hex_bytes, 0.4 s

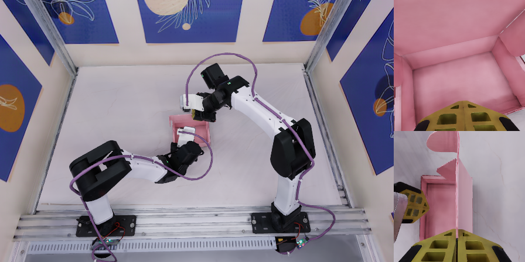R -12 786 533, -55 83 13, -7 -19 98, 1. L -38 893 488, 15 48 86, 98 1 -18, 0. Camera 955, 0 86 51, 100 0 0

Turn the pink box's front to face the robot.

800800800800800800FFF7FC8167F97E77FC813FFF
